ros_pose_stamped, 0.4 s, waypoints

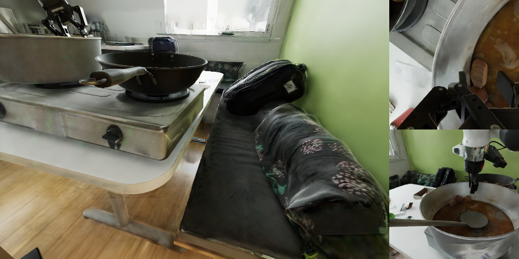R 540 264 258, 27 -28 -92, -70 60 -39, 46. Camera 259 -478 287, 71 50 -50, 60 -80 5
pose: {position: {x: 0.5400, y: 0.2640, z: 0.2575}, orientation: {x: -0.406, y: 0.892, z: -0.187, w: 0.069}}
gripper: {position: 0.0456}

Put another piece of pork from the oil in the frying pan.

pose: {position: {x: 0.5596, y: 0.2704, z: 0.2261}, orientation: {x: -0.396, y: 0.892, z: -0.201, w: 0.079}}
gripper: {position: 0.0452}
